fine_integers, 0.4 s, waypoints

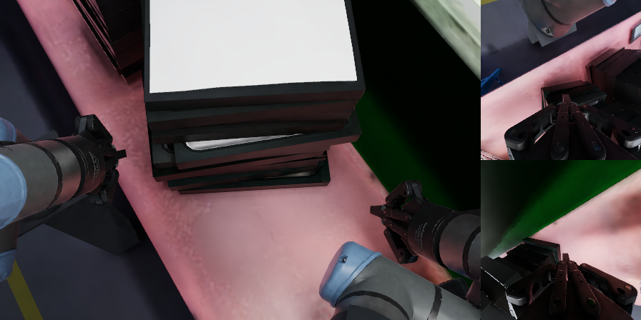R 490 -73 121, -3 52 -85, -48 -76 -44, 0. L 176 209 193, 36 29 -89, 35 84 41, 0. Camera 219 -84 831, 17 28 -95, 85 -53 0
49012,-7277,12090,-25331,6378,2224,0,17555,20907,19334,6126,27289,5331,0

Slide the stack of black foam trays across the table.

49634,-5548,10514,-25000,6607,2633,3,17325,20837,16541,5235,27113,5640,17
